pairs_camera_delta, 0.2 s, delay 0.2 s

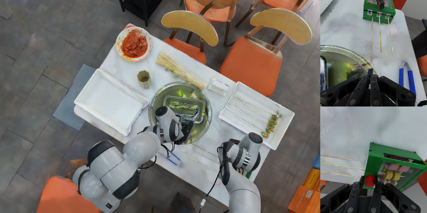R 403 358 1357, -11 60 79, 97 23 -3, 33. L 154 204 1410, 43 52 74, -45 83 -33, 2. Camera 1475, 0 -14 -99

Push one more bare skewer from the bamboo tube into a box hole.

R: position x=+0 y=+6 z=+12 rotation rx=+0.0 ry=+0.2 rz=-1.0 grip=-1 | L: position x=+12 y=-6 z=+5 rotation rx=-0.1 ry=+0.9 rz=-0.7 grip=-2
